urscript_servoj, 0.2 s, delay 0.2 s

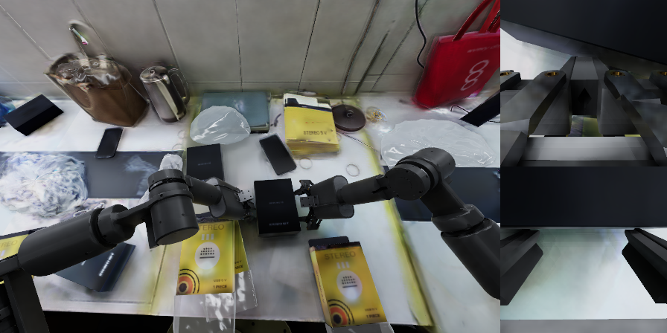R joints -51 61 50 -82 55 81 -67, 484 -232 27, 17 31 -93, 97 10 21, 68. L joints -127 -113 155 -57 -24 69 2, 473 -77 40, 17 -37 -91, -92 -38 -2, 0. Camera 288 -99 635, 49 4 -87, 4 -100 -3
servoj([-0.8855, 1.0674, 0.8743, -1.4389, 0.9683, 1.4120, -1.1743]) # right
rq_move(31) # right
servoj([-2.2133, -1.9742, 2.7118, -1.0013, -0.4160, 1.2002, 0.0278]) # left
rq_move(255) # left

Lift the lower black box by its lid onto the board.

servoj([-0.9061, 1.0315, 0.8715, -1.5124, 0.9534, 1.4274, -1.1060]) # right
rq_move(26) # right
servoj([-2.1632, -1.9839, 2.6939, -1.0334, -0.3570, 1.1811, 0.0655]) # left
